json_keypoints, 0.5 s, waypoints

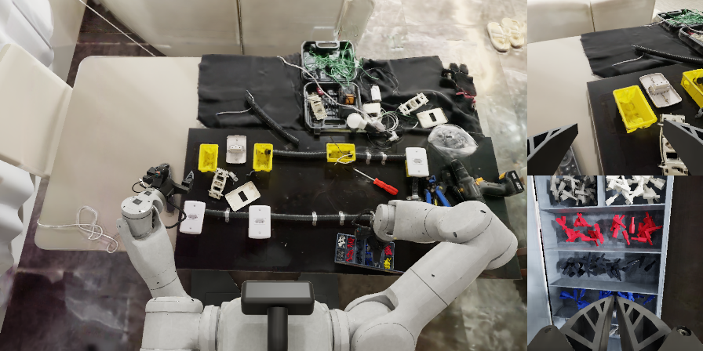R 242 -359 27, -19 2 -98, 97 -15 -19, 3. L 462 311 183, 77 -22 -60, -26 -96 1, 90. Camera 57 28 1248, 35 0 -94, 2 -100 1
{"right": {"points": [265.1, -361.1, 144.5, 230.9, -356.9, 29.0, 253.4, -360.4, 24.5]}, "left": {"points": [369.5, 337.3, 255.1, 447.3, 258.5, 183.3, 476.4, 364.4, 182.6]}}

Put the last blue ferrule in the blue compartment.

{"right": {"points": [265.9, -360.6, 141.6, 233.7, -356.5, 25.6, 253.1, -359.5, 21.9]}}
